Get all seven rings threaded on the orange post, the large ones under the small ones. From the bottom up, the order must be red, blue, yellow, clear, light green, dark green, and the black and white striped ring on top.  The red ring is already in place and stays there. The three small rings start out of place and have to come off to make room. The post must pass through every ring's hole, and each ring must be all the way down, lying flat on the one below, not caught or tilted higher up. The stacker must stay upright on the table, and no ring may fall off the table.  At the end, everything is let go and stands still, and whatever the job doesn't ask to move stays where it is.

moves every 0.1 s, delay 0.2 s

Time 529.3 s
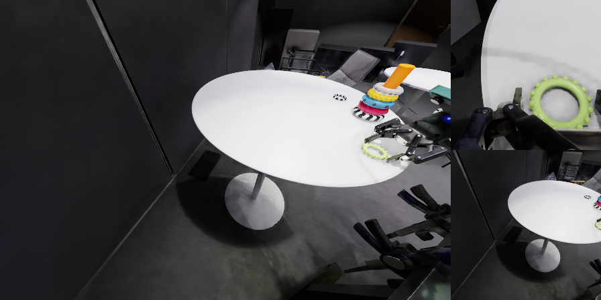C547 R616583322419558491489500599077e650436278

R500499501500500500478
R501497500500500500481
R501497499500500500481
R501497499500500500481
R501497499
R501497499
R501497499
R501497499
R501497499
R501497499
R501497499
R501497499
R501497499
R501497499
R501497499
R501498499
R500498498
R500499498
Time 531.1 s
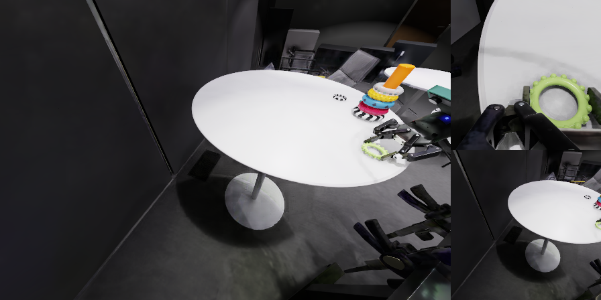C547 R616582323419557491489499599064e650437279

R500499497
R500499498
hold
hold
hold
R500494500
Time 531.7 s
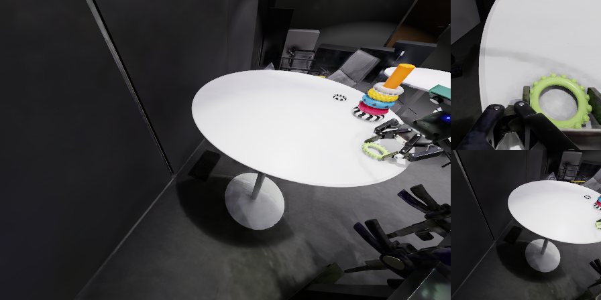C547 R616582322419557491489499599064e650436278

R500488500
R502475504
R504464508
R509450518
R514441526
R518432534
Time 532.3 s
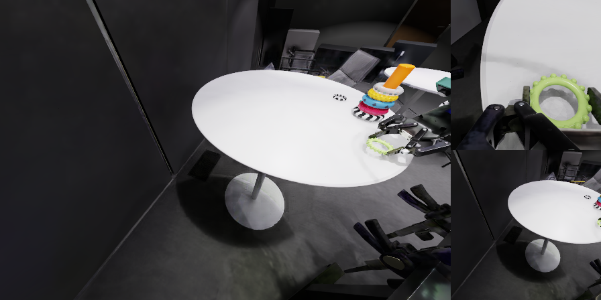C547 R618572325419558491488499599064e651431273

R521427540
R522425543
R523425545
R524428546
R525431548
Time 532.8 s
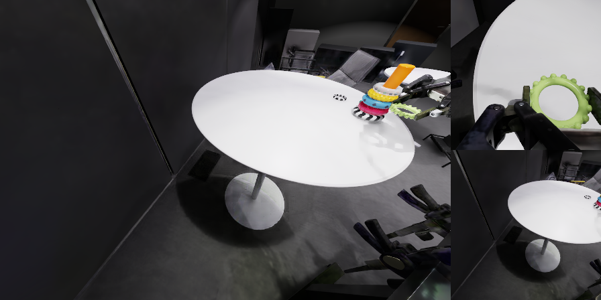C547 R626548337419558492488498599064e652425264

R528440554
R530448560
R532469565497499500490
R534491569496498500490
R531517565496498500490
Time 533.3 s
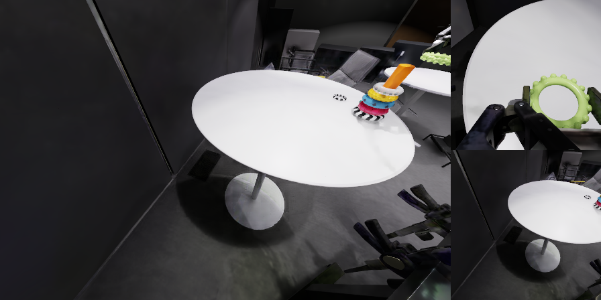C547 R637522355419558494490497599064e655425263

R528536561496497501490
R519540548496497501490
R512535538497497502490
R504522527498498502490
R499510520498498503490
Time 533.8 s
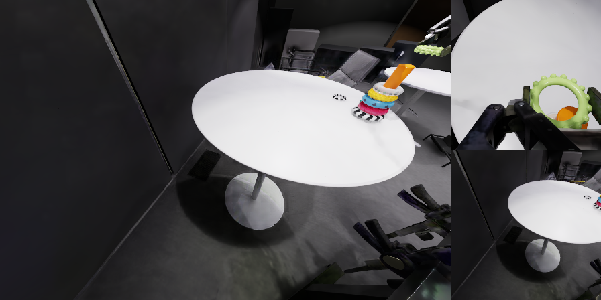C547 R648529372420559492490499599064e660435275

R496503515499499503490
R496501513
R496502511
R495503510
R495503510
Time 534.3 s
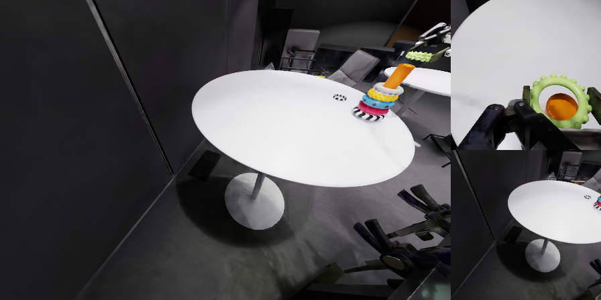C547 R648530374420559491488500599064e661440280

R497503508
R498501506
R500499503
R500497501
R500497500
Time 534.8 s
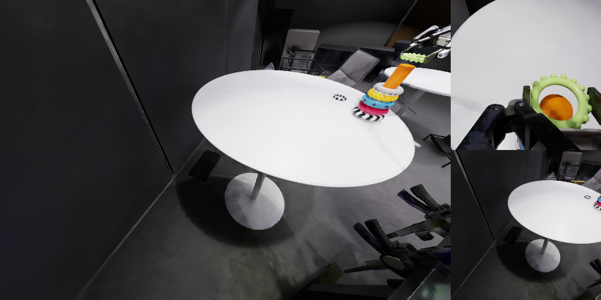C547 R648531376419557490488500599064e662442282

R500498499
R499499498
R499499498
R499499498
R499499498
R499499498
R499499498
R499499498
R499503498
R499506497
R499511498
R500515498
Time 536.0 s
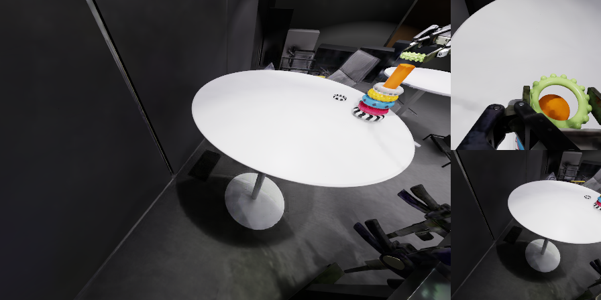C547 R648531376418557490488500599064e662442282

R500520500
R501524502
R502534504
R502542505
R502544505503499499490
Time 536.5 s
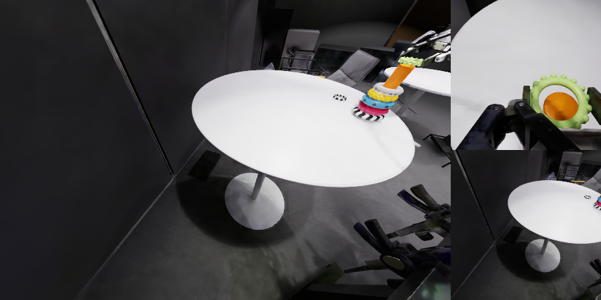C547 R647535375418557489489503599064e662444283

R503542504503499499490
R503534504504499499490
R503528504504499499490
R503519505504499499490
R503513504504499499490
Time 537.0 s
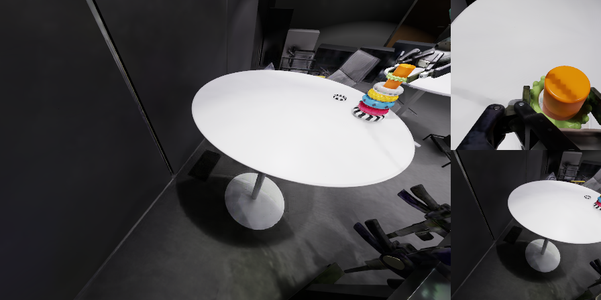C547 R647547374418557489489503599064e662447286

R503510505504499499490
R503509505504499499490
R503509504504499499516
R503509504504499500516
R502508503503499500516
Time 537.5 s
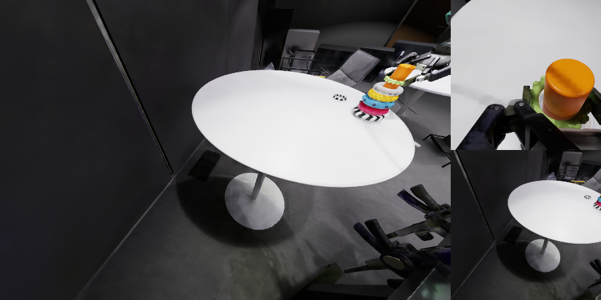C547 R647548375419557490489502599064e663448286

R502506502502499500508
R501503502
R501500502
R501499502
R501498502
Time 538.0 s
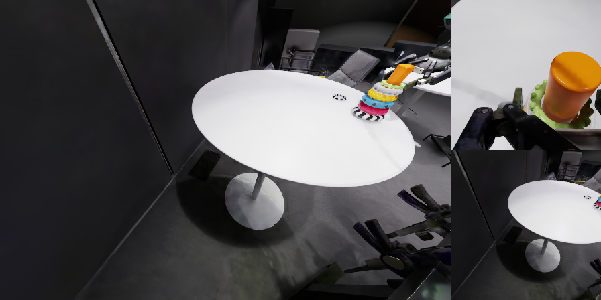C547 R648551375419557491488500599080e663449287

R501499502
hold
hold
hold
hold
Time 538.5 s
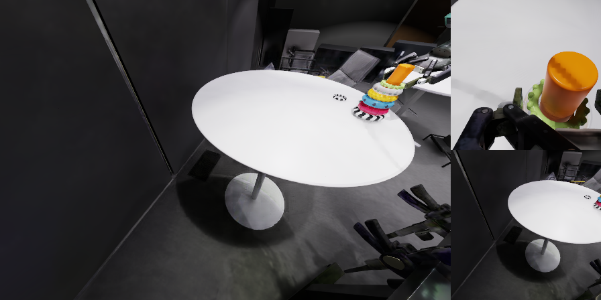C547 R648550376419558491488499599080e663449287

hold
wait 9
R505497500
R510495500
R524491502
R536488504
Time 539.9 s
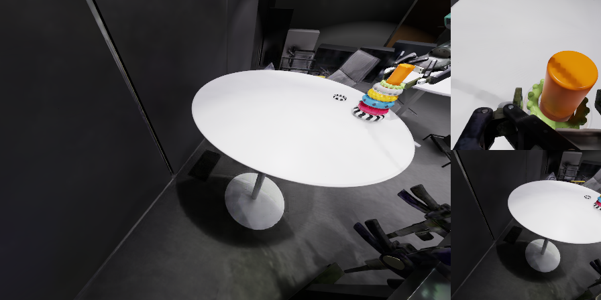C547 R648550376418557491488499599080e664450287

R541491508499502499500
R541496512498503498500
R532505515498504498500
R522512518498505498500
R520523526498509498500
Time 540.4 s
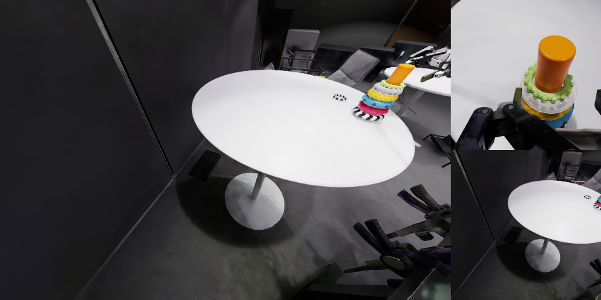C547 R661545379418556495493499600080e669453287

R521531535499513499500
R527546543500519499500
R531558547500524499500
R526562540500523499500
R520561533500521499500
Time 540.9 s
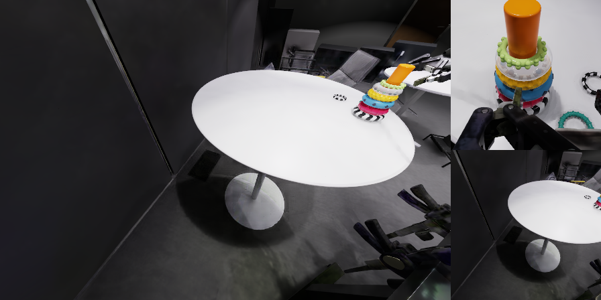C547 R671559390418557510513500599080e674463291

R511547523500515499500
R507533517500511499500
R504517513500507498500
R504506511500505498500
R503501509501503498500
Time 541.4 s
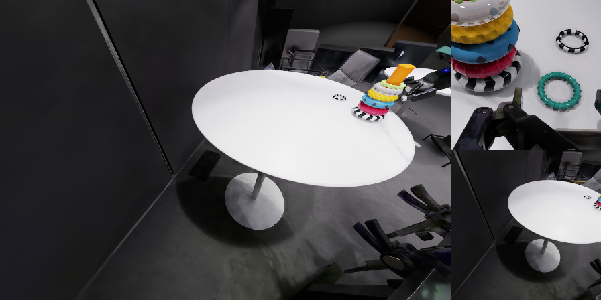C547 R674574395420556522527501596080e676471293

R503501508501503498500
R503502506501503498500
R503503506500503498500
R501503504
R500502502
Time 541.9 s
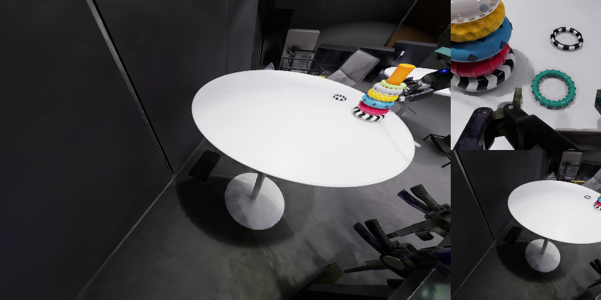C547 R675574397421557524529500596080e676472293

hold
hold
hold
R499501499
R499501498
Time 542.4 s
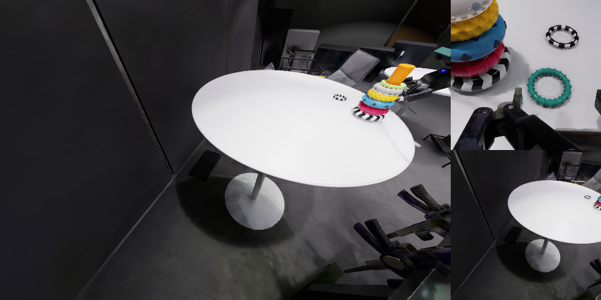C547 R675574398422558524530500595080e676472293

R500501498
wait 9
R495503501
R492507502
R487513503
R483519505
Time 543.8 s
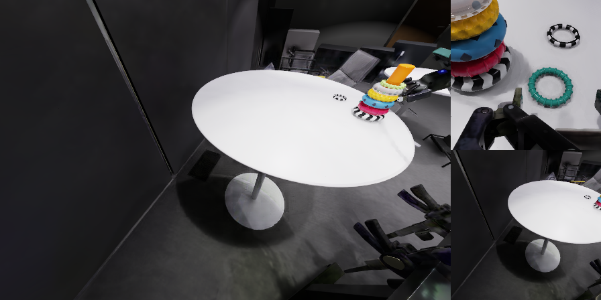C547 R674575397422558524530501595080e674472294

R482520506
R483519507
R486515507
R489512507
R492509507
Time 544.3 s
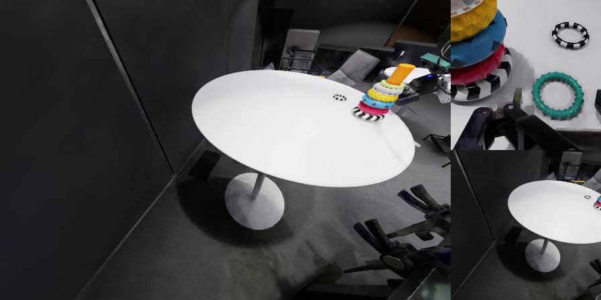C547 R668581398422559523530502595080e672474295

R492508507
R495506507
R497505506
R499503506
R500503505
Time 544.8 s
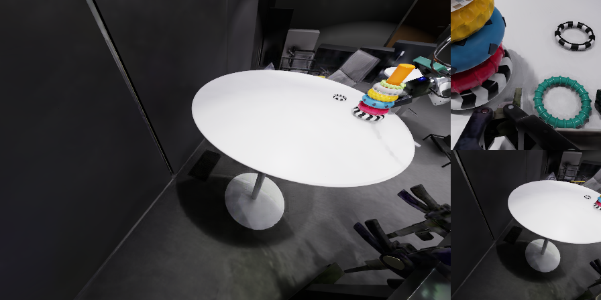C547 R666582399422559523530502595080e671475296

R500503505
R500503505
R500502505502499501465
R501501504502499501465
R502501503502499501469
R502500502501499501478
R501500500501499500481
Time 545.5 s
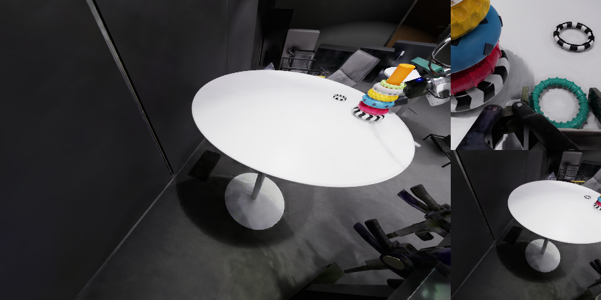C547 R665583400422558524530501595064e671476296

R500500498500499500481
R499501497500499500481
R499501497
R499501497
R499501497
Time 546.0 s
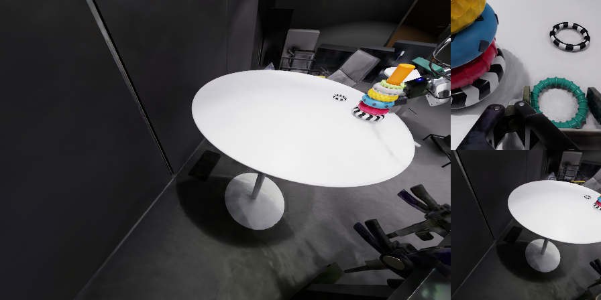C547 R666583401422557525530500595064e672476296

R499501497
R499501497
R499501497
R499501498
R499501498
R500501498
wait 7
R500494499
R500488499
R500473499499499499490
R500458499499498500490
R500435500499496500490
R500417500499494500490
R500403499499492500490
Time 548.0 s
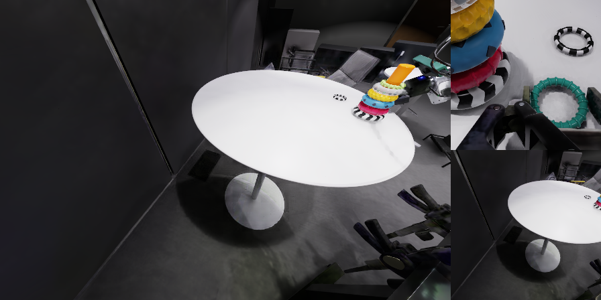C547 R665575400421558520524499597064e672472295

R498396498499491500490
R495395493498489500490
R491398489498487500490
R485412481498488500490
R479426476498490500490
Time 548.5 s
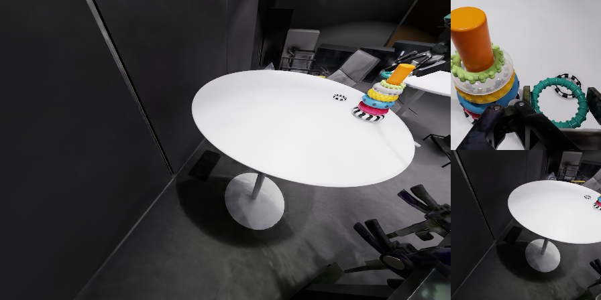C547 R664544397419558508509499600064e671461291

R478450474498493500490
R476468474498496500490
R474481472499497500490
R472488469499496501490
R469496464501494500490
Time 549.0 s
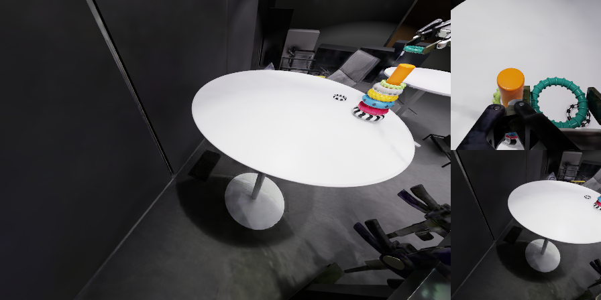C547 R658528389418558497497501600064e668451286

R467501460501493500490
R473505469502495500490
R481507479503497500490
R489502490503499499490
R495496497503501499490
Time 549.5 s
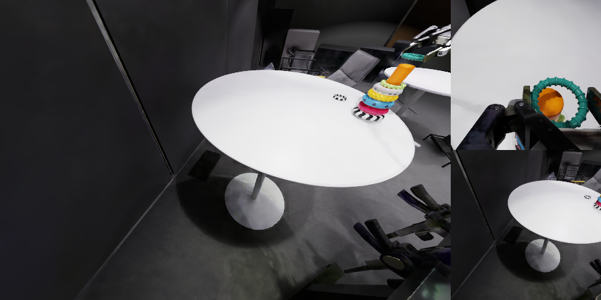C547 R648532377418556488488503599064e664445283

R497491501503502499490
R497488503503502499490
R497488504503502499490
R497488504503502499490
R497490503502501499490
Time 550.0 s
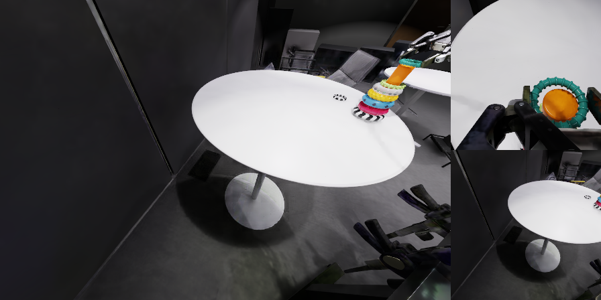C547 R648534375418557488487502599064e664444283

R496493502
R497497501
hold
R500502501
R501502501
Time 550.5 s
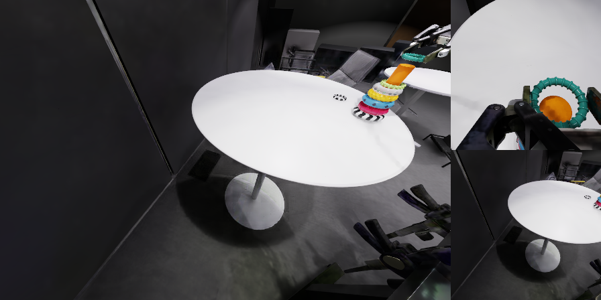C547 R647531376419558490488500599064e663442281

R501501502
R501501502
R501501502
R501501502
R501501502
R501501502
R501501502
R501504502
R501507503
R501510503
R501513503
R501515503
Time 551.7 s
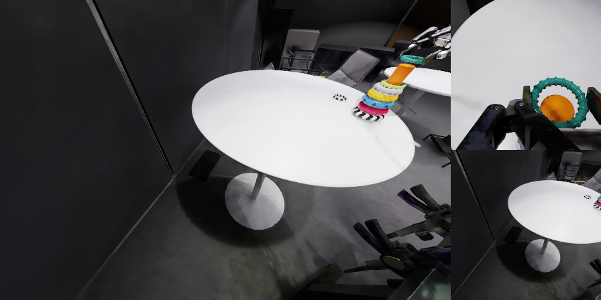C547 R647533375419558490488501599064e663442282

R500516504
R500522504
R500527504
R500527503
R500525503503499501490
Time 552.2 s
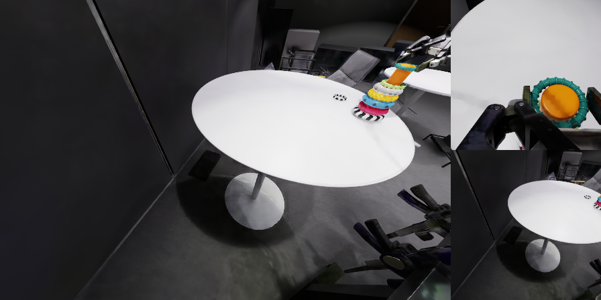C547 R648539375419558490489503599064e663444283

R500520503503499501490
R499515503503499501490
R499509503
R499504503
R499501503
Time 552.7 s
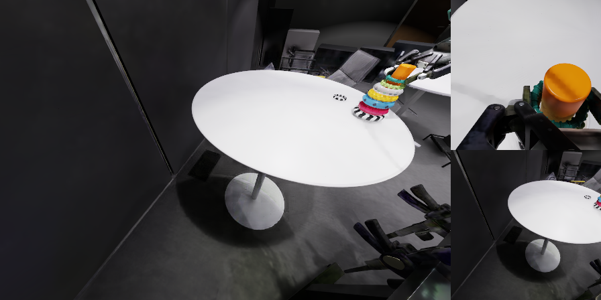C547 R648547375419558490489502599064e664448286

R500500503
R500499503502499501514
R500500502502499501514
R500500502501500501514
R500500501501500501507
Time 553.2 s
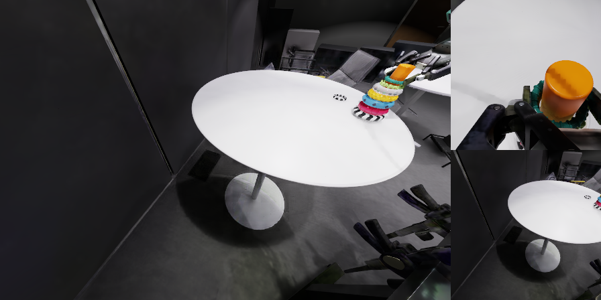C547 R648548376419558490488501599071e664448286

hold
hold
hold
hold
hold
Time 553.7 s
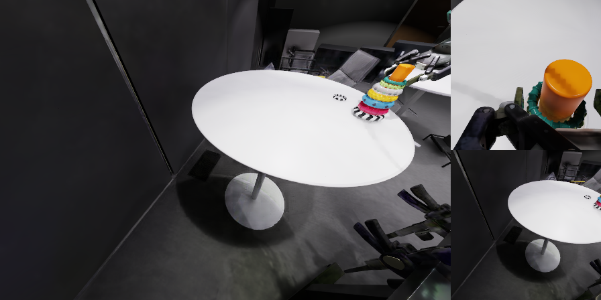C547 R648548376419557491489500599078e665449286

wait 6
R505498500
R511496501
R525490503
R538485505
R540485510498500500500
R538488515498501499500
R527495520497502498500
R516501523496503498500
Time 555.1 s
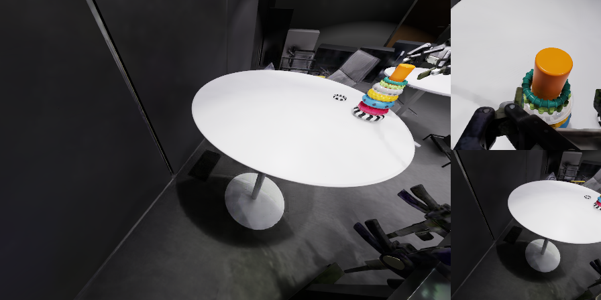C547 R659542380418556495491496600078e668451286

R509507536495506499500
R505512549495509499500
R499527560496514500500
R494541567497517500500
R484558561497520500500
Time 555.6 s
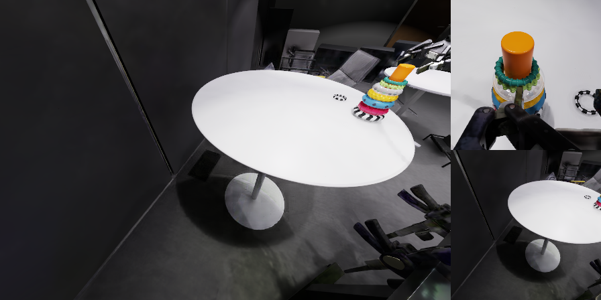C547 R663544393418557501500498600078e672461290

R477569553497520500500
R473568539497518499500
R471561530497515499500
R477543520497511498500
R484529513498508498500
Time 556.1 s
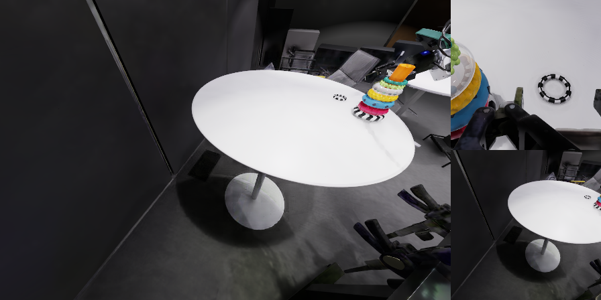C547 R656567410420556520523499597078e671475296

R492514508498506499500
R497505505498504499500
R499501502498503499500
R499500501498502499500
R499500501498502499500
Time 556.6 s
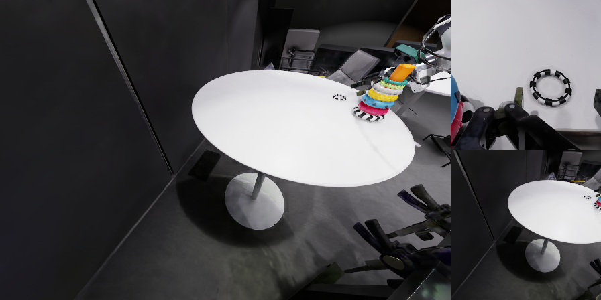C547 R652574413421556524528499596078e668480298

R499500501497502499500
hold
hold
hold
hold
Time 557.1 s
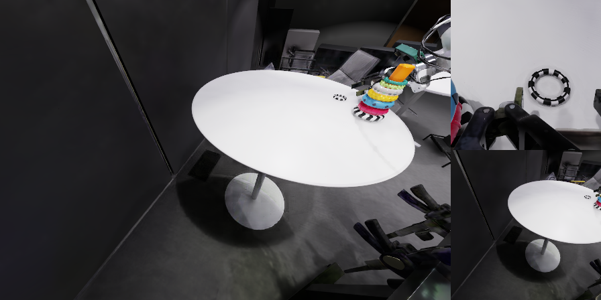C547 R652574414421557525530500595078e668480298

hold
R502499498
R499503499
R495508500
R488515502
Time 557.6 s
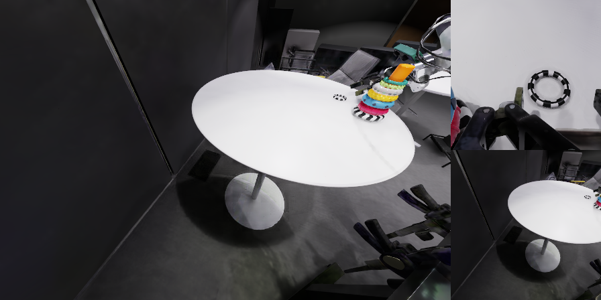C547 R651574414422557525530501595078e667480298

R484522504
R483524505
R484523506
R487519508
R489514510
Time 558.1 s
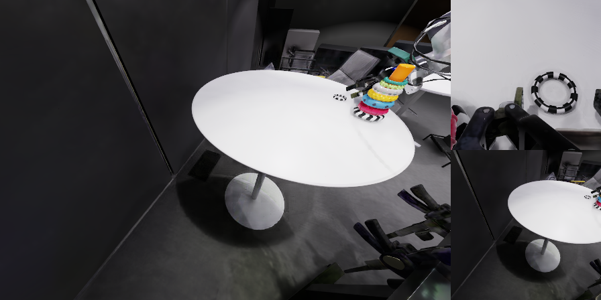C547 R646580414423559523529501596078e665481299

R490511510
R491510510
R493508509
R495507508
R497505507
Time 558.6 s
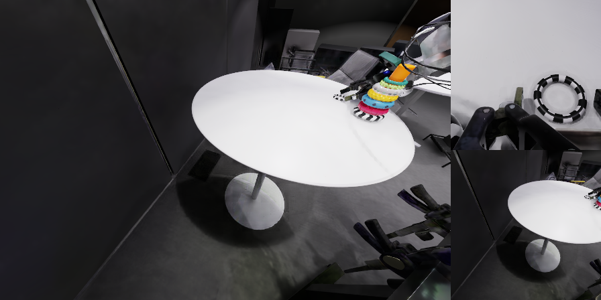C547 R643582415423559523529501596078e664484299

R498505507
R499504505
R500503504
R501501502501500501467
R502499501501500501467
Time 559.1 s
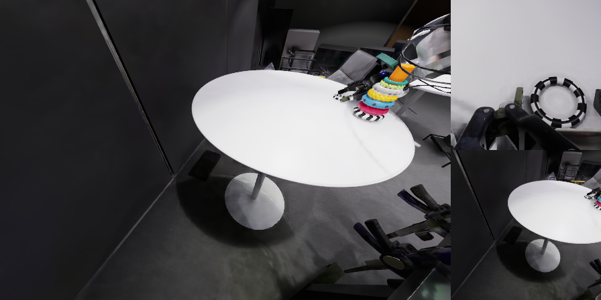C547 R642584417422558524530501595077e664487300

R501499499500500500470
R500500498500499500480
R499501497500499500487
R499501497500499500487
R499501497500499500487
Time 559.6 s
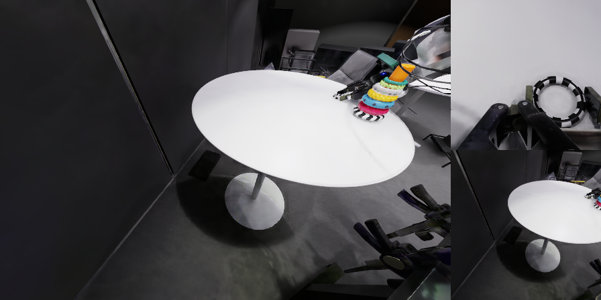C547 R643583417422557525530500595059e664487300

R499501497
R499501497
R499501497
R499501497
R499501497
R499501497
R499501497
R499501497
R500501498
R500501498
R500501498
R500501498
R500501498
R501501498
R501501498
R501501498
R501501498
R501495498
R501489499
R501475499
R501461501500498499490
R501438502500496499490
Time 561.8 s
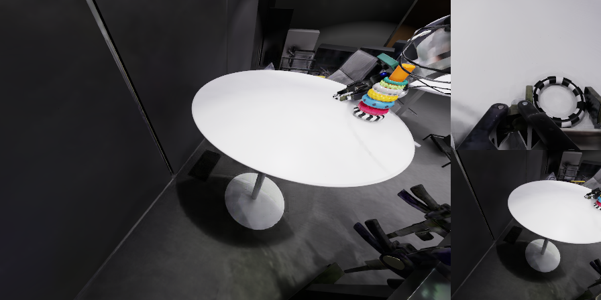C547 R642583416421557524529500596059e664485299

R501421503500494500490
R502407501499492500490
R504401499498492500490
R505400492498491500490
R506401487498490500490
